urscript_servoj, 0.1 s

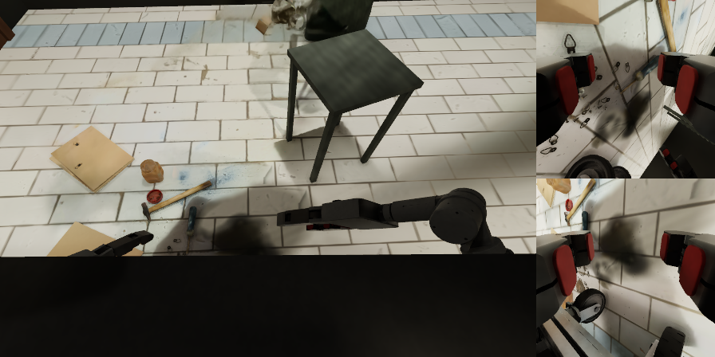R joints 99 -87 62 104 33 -79 -149, 427 -94 190, 21 61 -76, 8 -79 -61, 106. L joints -34 -56 86 -106 -102 21 -13, 365 423 76, 59 -42 -69, 67 -21 71, 106. Torso joints 54. Base. Camera 136 -2 968, 51 0 -86, -1 -100 0
servoj([1.7260, -1.5233, 1.0857, 1.8197, 0.5765, -1.3823, -2.5943]) # right
rq_move(0) # right
servoj([-0.5885, -0.9700, 1.5027, -1.8442, -1.7879, 0.3658, -0.2293]) # left
rq_move(0) # left
set_torso([0.054])
set_base([0.000, 0.000, 0.0000])

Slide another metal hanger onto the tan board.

servoj([-0.5282, -0.9660, 1.5940, -1.9262, -1.7171, 0.1644, -0.3395]) # left
set_base([0.000, 0.000, 0.0026])
